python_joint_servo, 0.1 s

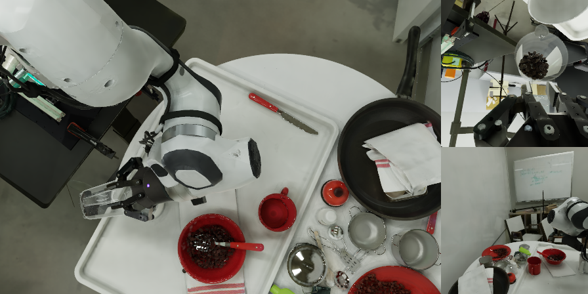R joints -10 19 7 -130 -43 97 154, 340 -184 215, -61 -61 -50, 74 -67 -7, 26. Camera 561 -108 1120, -10 15 -98, 82 57 0
arm.servo_j([-0.174, 0.324, 0.116, -2.273, -0.745, 1.693, 2.685])
arm.gripper.move(0.026)

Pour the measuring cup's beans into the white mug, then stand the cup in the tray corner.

arm.servo_j([-0.097, 0.449, 0.084, -2.165, -0.778, 1.601, 2.716])
arm.gripper.move(0.000)
